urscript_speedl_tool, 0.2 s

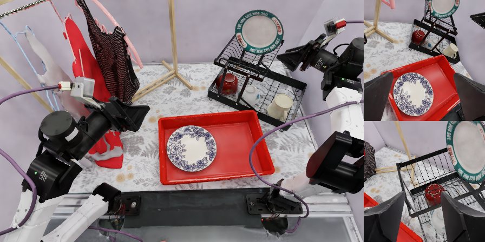R 344 490 562, -65 2 76, 75 19 64, 55. L -147 459 329, 51 6 86, 78 -45 -43, 91. Camera 850, -2 86 52, 100 3 0

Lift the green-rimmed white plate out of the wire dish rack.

speedl(in_tool([0.018, 0.130, 0.061, -0.02, 0.27, -0.38]), a=5) # right
rq_move(101) # right
speedl(in_tool([0.000, 0.000, 0.000, 0.00, 0.00, 0.00]), a=5) # left
rq_move(0) # left
